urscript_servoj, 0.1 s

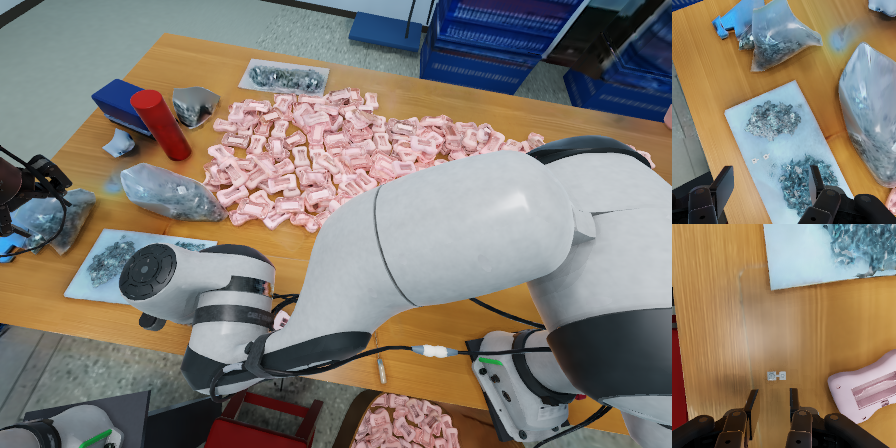R joints 62 40 12 -96 -12 134 10, 200 178 44, 2 0 -100, 94 -34 2, 29. L joints -79 -62 48 -151 55 92 -109, 358 419 279, 17 20 -97, 77 -64 0, 67. Camera 64 4 710, 46 -15 -88, -16 -98 9
servoj([1.0894, 0.6986, 0.2151, -1.6689, -0.2144, 2.3411, 0.1788]) # right
rq_move(173) # right
servoj([-1.3772, -1.0889, 0.8376, -2.6302, 0.9605, 1.6038, -1.8957]) # left
rq_move(65) # left

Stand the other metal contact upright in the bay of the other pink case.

servoj([1.0744, 0.7373, 0.2279, -1.5987, -0.2028, 2.3020, 0.1591]) # right
rq_move(172) # right
rq_move(66) # left
